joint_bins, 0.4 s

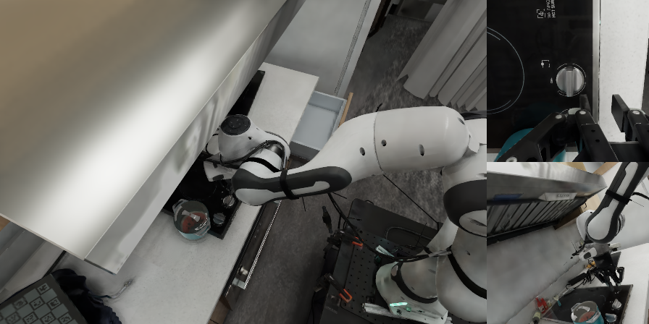R joints -4 14 4 -113 -1 129 -87, 606 4 287, 2 1 -100, -100 3 -2, 29. Camera 410 357 1065, 24 -51 -83, -90 -43 0

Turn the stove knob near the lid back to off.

128 131 128 126 128 133 118 84
